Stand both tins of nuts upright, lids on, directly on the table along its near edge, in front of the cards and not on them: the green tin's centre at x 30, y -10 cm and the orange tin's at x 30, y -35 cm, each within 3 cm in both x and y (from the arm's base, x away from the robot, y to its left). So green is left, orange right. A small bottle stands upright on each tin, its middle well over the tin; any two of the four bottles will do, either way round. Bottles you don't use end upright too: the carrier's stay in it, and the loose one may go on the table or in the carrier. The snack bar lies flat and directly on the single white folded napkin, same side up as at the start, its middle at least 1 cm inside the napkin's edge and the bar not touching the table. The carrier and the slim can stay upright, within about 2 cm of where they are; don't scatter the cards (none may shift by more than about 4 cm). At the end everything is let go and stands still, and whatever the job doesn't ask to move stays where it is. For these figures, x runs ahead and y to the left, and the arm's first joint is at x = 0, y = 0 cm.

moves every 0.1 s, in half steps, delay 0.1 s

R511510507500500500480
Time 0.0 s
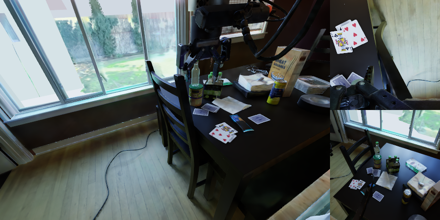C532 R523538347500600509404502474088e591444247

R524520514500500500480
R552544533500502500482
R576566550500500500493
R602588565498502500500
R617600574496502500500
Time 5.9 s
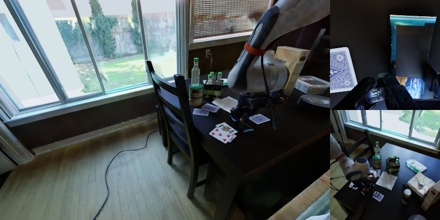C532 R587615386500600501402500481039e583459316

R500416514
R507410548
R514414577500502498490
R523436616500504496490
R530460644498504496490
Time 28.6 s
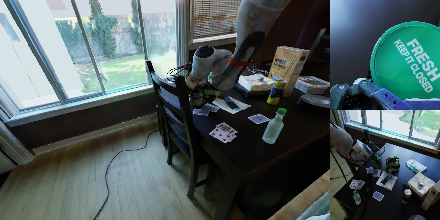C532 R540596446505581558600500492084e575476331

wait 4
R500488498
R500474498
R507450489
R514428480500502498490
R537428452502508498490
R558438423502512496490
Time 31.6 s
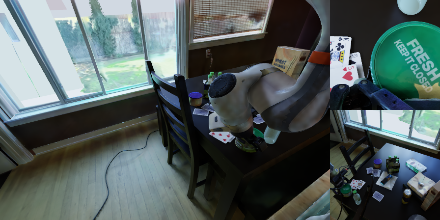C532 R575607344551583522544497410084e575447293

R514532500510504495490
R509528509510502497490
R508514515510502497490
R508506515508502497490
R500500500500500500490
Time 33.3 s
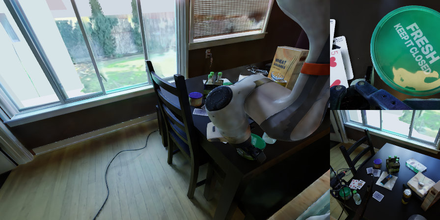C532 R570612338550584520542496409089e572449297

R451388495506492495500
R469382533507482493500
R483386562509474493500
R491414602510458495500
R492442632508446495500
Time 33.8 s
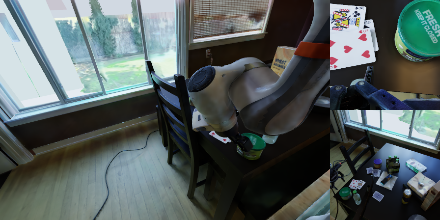C532 R557599342547585525550497414089e573445285

R489462660508434495500
R486478672504430498500
R481490677502426498500
R477498678502426498500
R473504678502424498500
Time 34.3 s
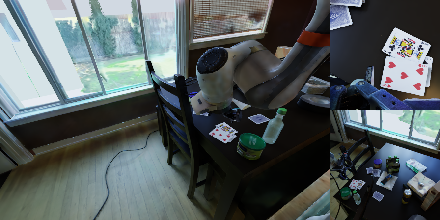C532 R553590371532582546582500442089e576445288

R469506678500424498500
R467506679500422498500
R465508681502422498500
R465508681502426498500
R463512681500430498500
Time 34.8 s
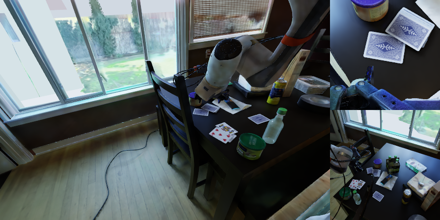C532 R548588403507581558599501487089e577452305

R466528669500446498500
R466542655500460498500
R472558614500474500500
R474562579500484498500
R479546545500490500500
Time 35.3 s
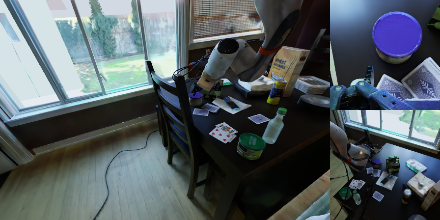C532 R544591429492581558599500515089e576466323

R485526526500494500500
R489508513
R493498507
R494496505
R496496502
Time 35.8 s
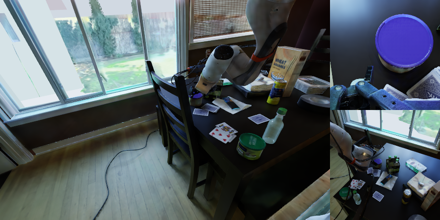C532 R542596434490581557599500517089e575472328

hold
hold
hold
hold
hold
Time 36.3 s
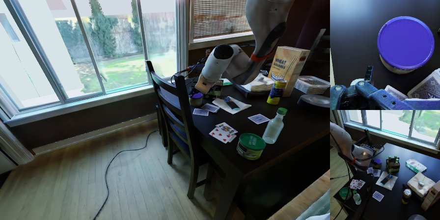C532 R541596434490581557598500518089e574472328

hold
hold
R500514500
R500528502
R501550506
R503566514
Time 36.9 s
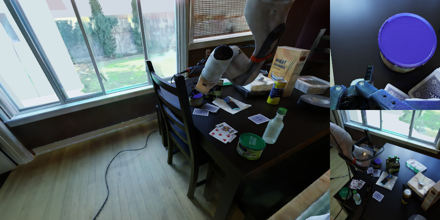C532 R541598433489582557598500519089e575473329

R505570528
R502566540502506502500
R497548549504506502500
R494532553504504502500
R492518555506504501500
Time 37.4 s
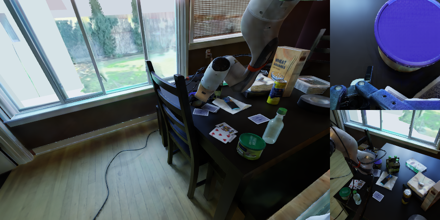C532 R541610436489583555598500520089e577482335

R490510555
R489508551
R489506545
R491506531
R494504519
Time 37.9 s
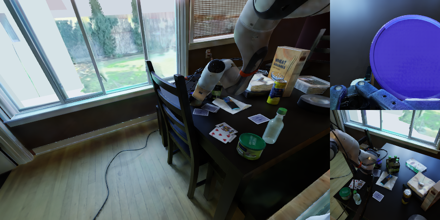C532 R540612444490581557598500518089e574488338

R497502510
R501500506
R502498504
hold
hold
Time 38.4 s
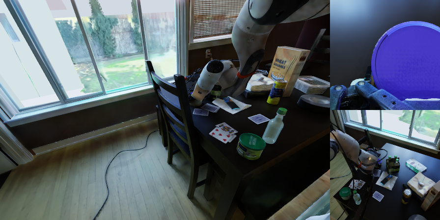C532 R539612446490581557598499518089e572489339

hold
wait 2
R500502500498502502460
R500502500498502502460
R500502498500500500460
R500502496500500498460
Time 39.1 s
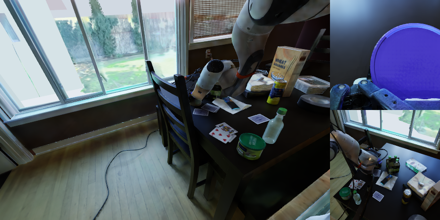C532 R539612447489581558598500518084e572490339

R500502496500500498460
R500502496500500500460
R500502496
R500502496
R500502496
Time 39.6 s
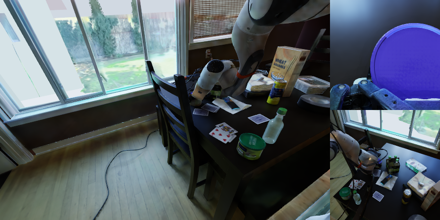C532 R539612447489581558598500519084e572490339

R500502496
R500490496
R500476498
R502444496498504500490
R504414496500506500490
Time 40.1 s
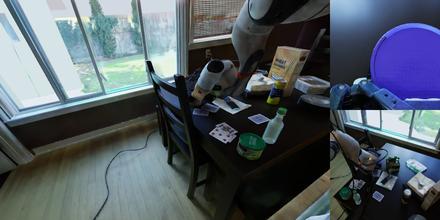C532 R539612447489581558598500518084e572489338

R524396479500514498490
R552388462499524494490
R584408441499544494490
R604432420499560494490
R609456412500574496490
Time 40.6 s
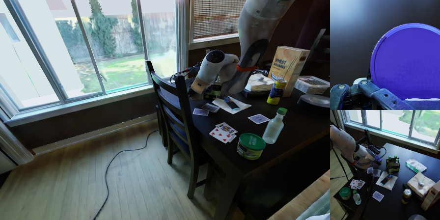C532 R543601444496581558600502505084e573479333

R603464410500580496490
R597466413502582496490
R595468415502584496490
R597468415502584498490
R598468417502584498490
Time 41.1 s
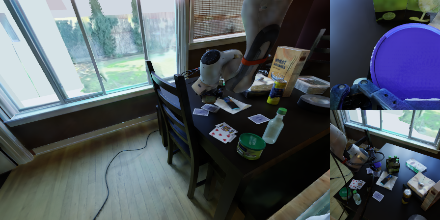C532 R560601431524582552591500458084e570468324

R597470415502584498490
R597470415500584498490
R593470415500584498490
R591472416500584500490
R587474414500584500490
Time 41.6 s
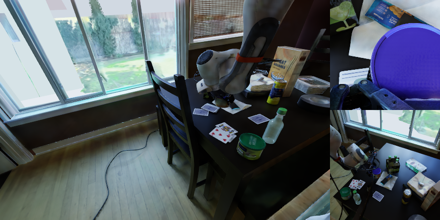C532 R577600418548581533557500418084e569464320

R585474414500584500490
R585476414500584500490
R585476414500584500490
R587476416498584500490
R588478418498584500490
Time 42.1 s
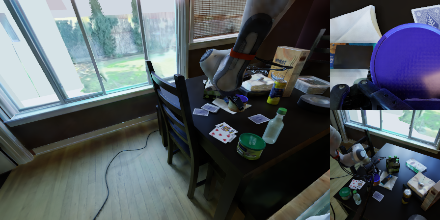C532 R591601404559581506509500400084e571463319

R584478423498584502490
R583478427500582502490
R581480427500582502490
R578482425498582502490
R586484416498582502490
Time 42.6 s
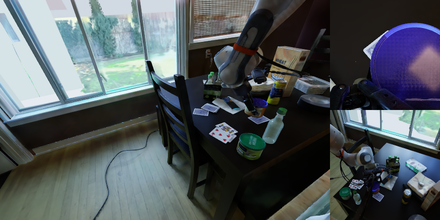C532 R608600390554581477459501409084e576463320

R595486407496580502490
R600494405496562502490
R600502403496544502490
R575524415498526504490
R549542432500516504490
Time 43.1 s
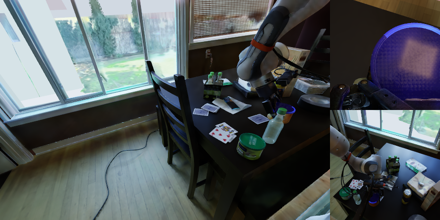C532 R628601375542580457427501431084e583463321

R520544458501508506490
R505540475500506504490
R501534490
R500528496
R500524498
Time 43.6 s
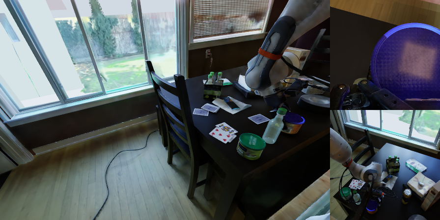C532 R633610368539580455425500434084e586465323

R500520500
R500512502
R500508504
R500508504
R500508504
R500508504
R500508504
R500508504
R500508504
R500506504502502504514
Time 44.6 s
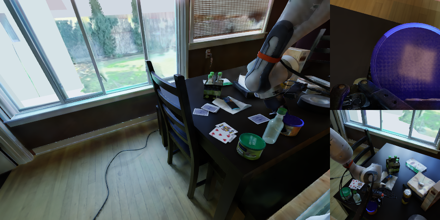C532 R633612368539580455425500434084e586467325

R500506504
R500504504
hold
R489498511
R476496523
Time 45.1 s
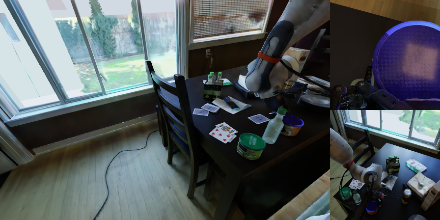C532 R633612369539581456424501435089e586467325

R458480543
R446460558
R441418551500504504500
R440380539505508506500
R419356513520514516500
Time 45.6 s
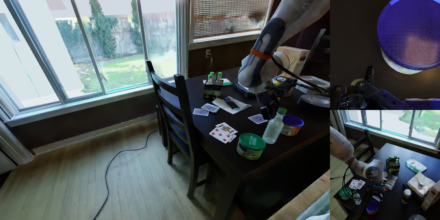C532 R626609378537583458424502435089e585466324

R396338491533520527500
R380334453544524533500
R373338419548526537500
R395348383554526538500
R420356354557524540500
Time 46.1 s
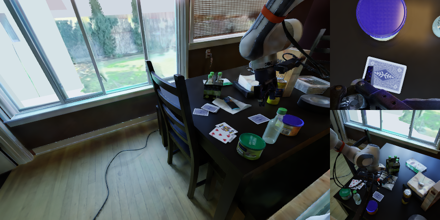C532 R610584382519595476416503447089e586451302

R453378340546520533500
R474396338537514528500
R481436365524508520500
R481470395515502512500
R480494430509498507500
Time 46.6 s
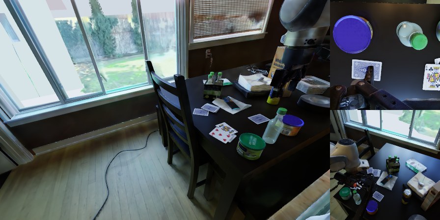C532 R605564362502600498409501458089e591442261

R483504456505496506500
R489506473
R492504481
R494502483
R494502483
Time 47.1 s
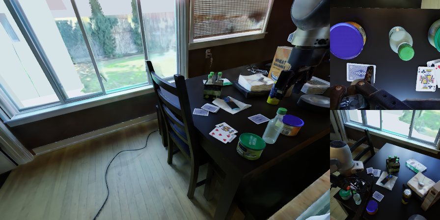C532 R603564357501600500409500459089e592443251

R494500485
R495498488
R497496492
R498498498
hold
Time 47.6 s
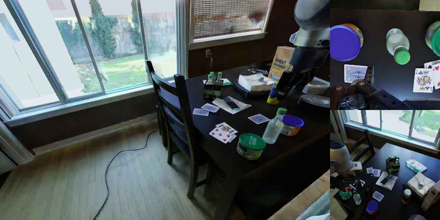C532 R603564354499600501409500458089e592444249

hold
hold
hold
R500514502498500498462
R500526502498500498462
